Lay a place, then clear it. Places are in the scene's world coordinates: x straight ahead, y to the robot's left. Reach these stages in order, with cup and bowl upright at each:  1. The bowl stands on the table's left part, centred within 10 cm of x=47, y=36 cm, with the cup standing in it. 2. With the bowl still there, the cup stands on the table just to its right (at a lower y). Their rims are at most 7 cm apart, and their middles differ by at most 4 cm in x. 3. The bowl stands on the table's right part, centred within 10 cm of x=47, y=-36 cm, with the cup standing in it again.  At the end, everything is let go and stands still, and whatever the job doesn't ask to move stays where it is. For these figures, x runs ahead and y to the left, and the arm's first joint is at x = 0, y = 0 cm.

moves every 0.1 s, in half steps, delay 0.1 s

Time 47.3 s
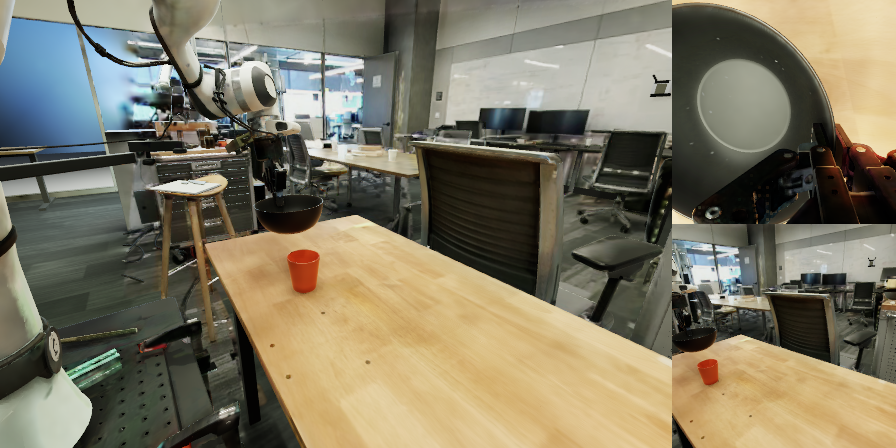C520 R462558450515597481450524583006e427441357

R575502337502498508494
R574502339504498507494
R573500343504498505494
R574504345506496505494
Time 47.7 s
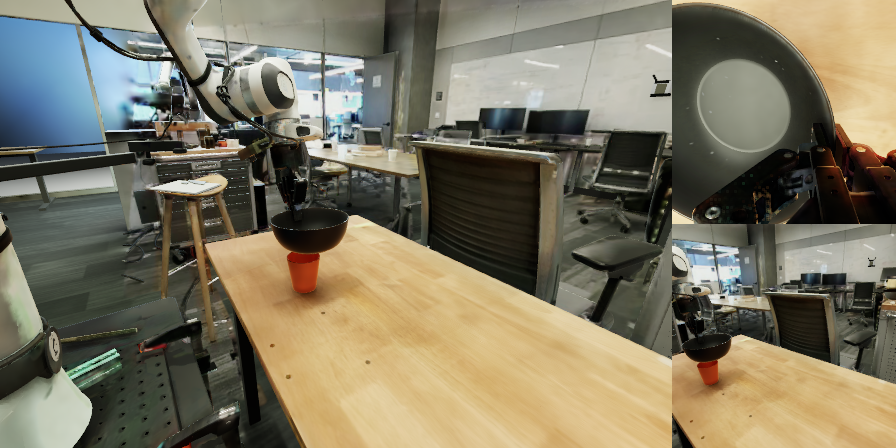C520 R477560425513597480450524583006e425434345

R575508349506496505494
R576514353506496505494
R579518356506496505494
R582524359505496503494
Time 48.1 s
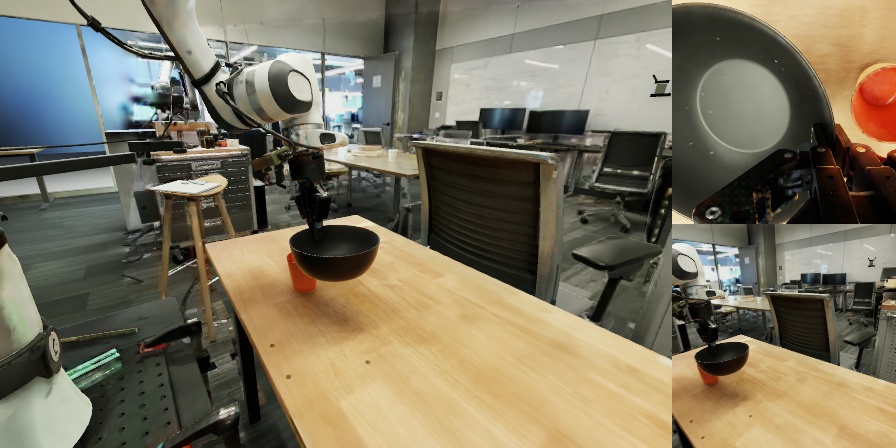C520 R491562400512597480450523583006e423431335

R587528360
R589532361
R593534360
R595536362
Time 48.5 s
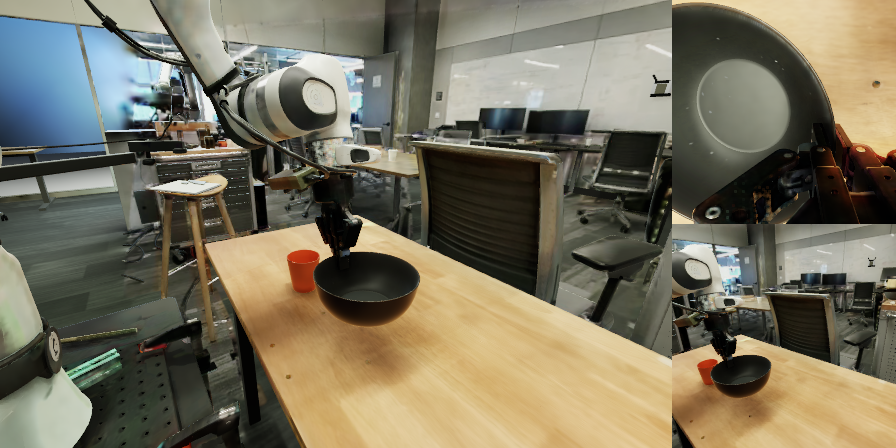C520 R503567377511598482450521584006e425430330

R598538363
R602544364
R607548364
R609552366
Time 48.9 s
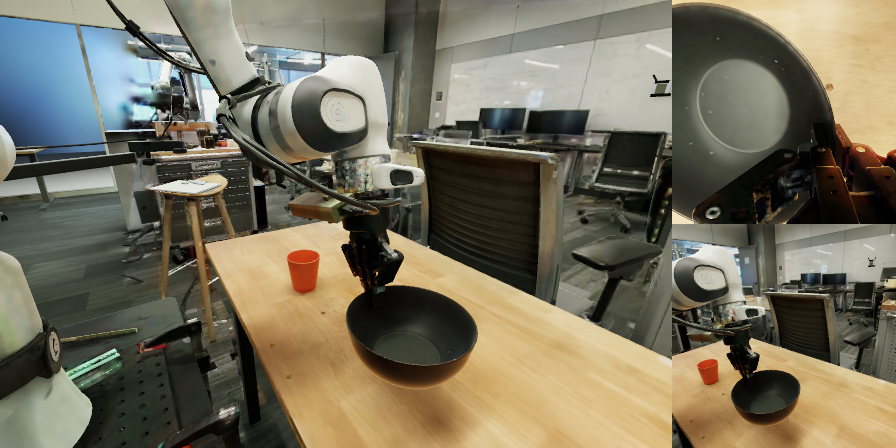C520 R516572353511598483450521584006e430431326

R614552366
R608548383
R602544397
R587538423
